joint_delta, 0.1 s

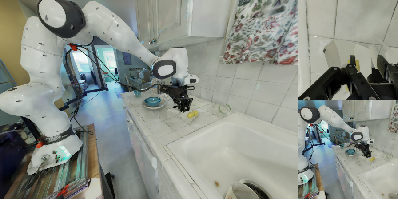R joints -15 26 -8 -103 11 139 -32, 648 -253 292, 20 -1 -98, -4 100 -2, 40. Camera 214 -600 585, 46 80 -38, 85 -52 -7

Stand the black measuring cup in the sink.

R553501478510481524628501
